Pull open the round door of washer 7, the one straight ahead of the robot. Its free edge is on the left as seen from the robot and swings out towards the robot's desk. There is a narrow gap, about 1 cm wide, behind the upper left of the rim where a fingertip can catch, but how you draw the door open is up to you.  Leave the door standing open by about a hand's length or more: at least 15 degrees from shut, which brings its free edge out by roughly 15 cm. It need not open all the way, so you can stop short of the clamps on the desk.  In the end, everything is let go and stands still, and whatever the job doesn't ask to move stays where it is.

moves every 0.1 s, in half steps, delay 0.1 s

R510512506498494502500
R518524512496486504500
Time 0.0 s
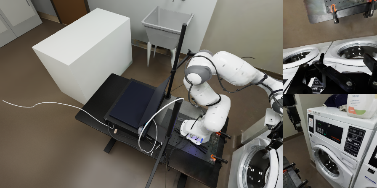C553 R672711321489597479560523576088e574634393

R548558530490466512500
R572590544484448518500
R588610555480436524500
R594620561480430528500
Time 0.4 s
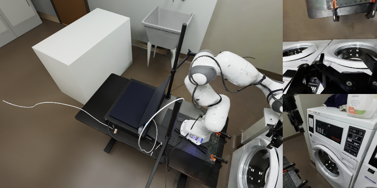C553 R679719326489596473547529583088e578632390

R598620561480430528500
R602618561482430528500
R604618563482430528500
R608616567482432528500
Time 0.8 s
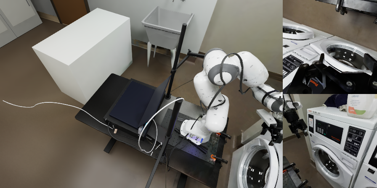C553 R692736335489590458511543589088e593624383

R614616571484432528500
R618618571484434528500
R620622569486436526500
R620630567488436526500
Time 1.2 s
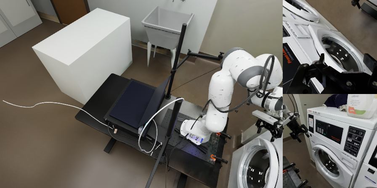C553 R705751344495582444472553580088e617620375

R618636567488438526500
R616640563486438528500
R612644561482440528500
R612646561480440526500
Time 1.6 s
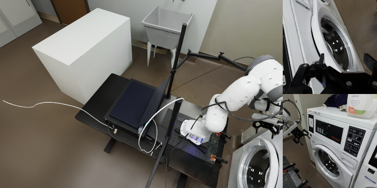C553 R720769354506578438440553560088e646626364

R610654557480438526500
R606658549478438526500
R594646535478444524500
R582630525480450522500
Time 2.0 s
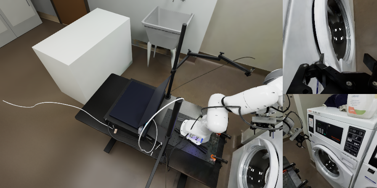C553 R734789363518574435419548533088e670642359

R564596514484462516500
R552564506486472510500
R536530500488484506500
R526508496490490502500
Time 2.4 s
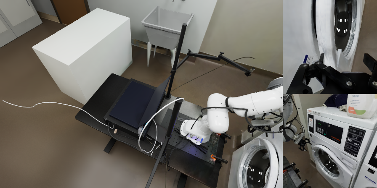C553 R741805366524573435411542515088e682656360

R520496494492494500500
R516492494492494500500
R512492492492494500500
R510492492494496500500
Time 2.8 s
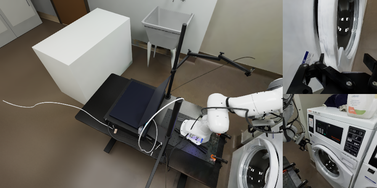C553 R743806367524572435410542513088e684658360

R508494494494496500500
R504496496
R502496498
hold
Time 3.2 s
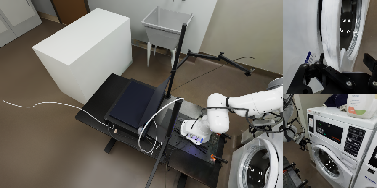C553 R744806366526570434410542510088e684658361

hold
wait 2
R508504482
R516508466
R522516462
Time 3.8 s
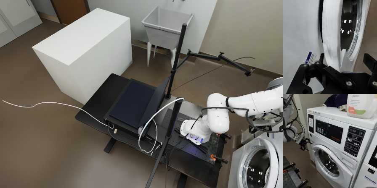C553 R744805365526570433410542509088e684658361

R522522466
R518528476506502500500
R516534484508502502500
R510536490510502502500
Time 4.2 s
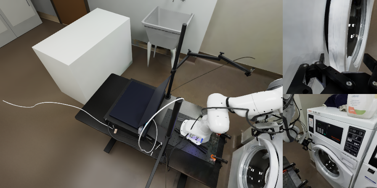C553 R747806359527567431410544508088e684659360

R508536492510500502500
R500500500500500500500
R500500500
hold
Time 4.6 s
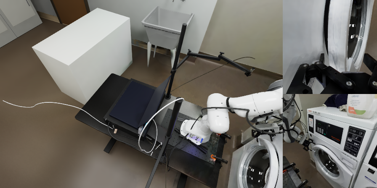C553 R748807357526567431410543508088e685661360

hold
R506504506504500500500
R510512510510502500500
R510514506510502500500
R510518504510502500500
R508522500510502500500
R508526498508502500500
R506528494508502500500
R506530494508502500500
R506532492508502500500
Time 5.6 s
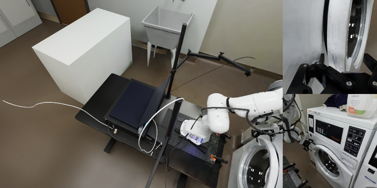C553 R748808357526568431410543508088e685661360

R506532492508502500500
R506532490508502498500
R506530490508502498500
R506530492508502498500
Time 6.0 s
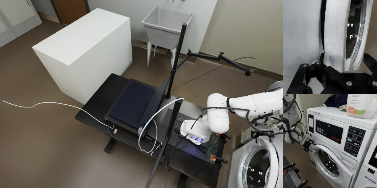C553 R747810356525568431410542508088e686662359

R504530492508502498500
R498532494508500498500
R490532494508496498500
R474530504510496500500
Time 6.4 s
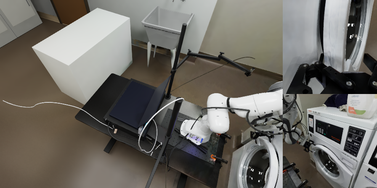C553 R747812355526568431409542507088e686663359

R458524512512498504500
R432518526514500510500
R408512537516498514500
R388506543516498518500
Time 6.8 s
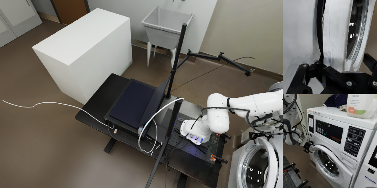C553 R745814356527569433409540504088e686663359

R374502545516498520500
R386498539514500520500
R384494535514500520500
R386488531514500520500
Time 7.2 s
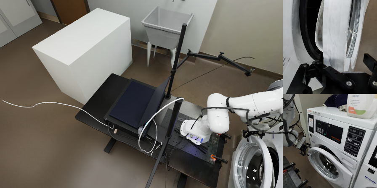C553 R731815361524573436406533502088e685660360

R400484529512500518500
R406480525512500518500
R414480521510500518500
R424480520510500516500
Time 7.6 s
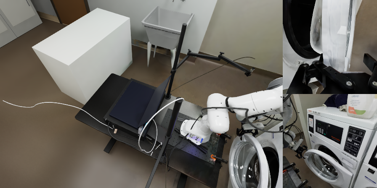C553 R719815365519576438403525501088e683657360

R434482518510500514500
R442482516510502512500
R450484514510502510500
R456486512510502510500
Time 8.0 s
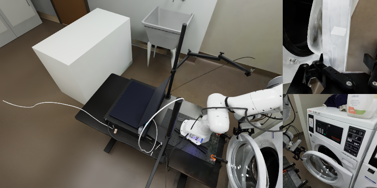C553 R712814366516577439402520500088e681655361

R458486512510502508500
R460486512508504508500
R466486512508504508500
R466486512508504508500
